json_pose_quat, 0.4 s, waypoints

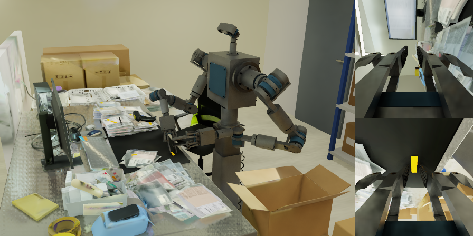R 354 -24 18, -3 45 -89, -100 -6 0, 26. L 416 185 176, 99 -7 -7, -7 1 -100, 24. Camera 953 1672 886, -33 -88 -34, -94 35 0
{"right": {"position": [0.354, -0.024, 0.018], "rotation": [0.158, -0.708, 0.667, 0.170], "gripper": 0.026}, "left": {"position": [0.416, 0.185, 0.176], "rotation": [0.465, -0.497, 0.536, -0.500], "gripper": 0.024}}

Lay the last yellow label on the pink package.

{"right": {"position": [0.355, -0.025, 0.018], "rotation": [0.158, -0.706, 0.669, 0.170], "gripper": 0.019}, "left": {"gripper": 0.025}}
